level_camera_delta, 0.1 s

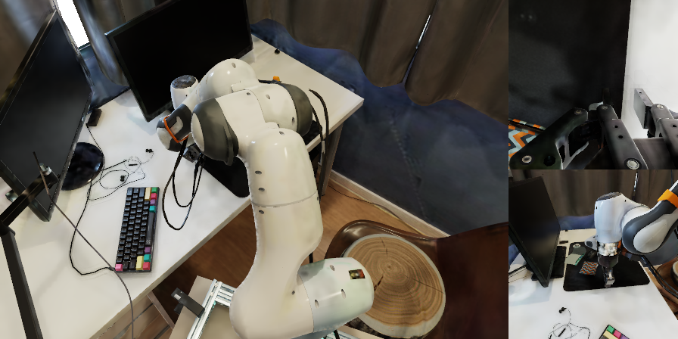R -199 1008 780, 1 100 0, -69 0 -73, 27. Camera 1044, -1 81 59, 100 1 0

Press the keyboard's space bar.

R480456451500516501494
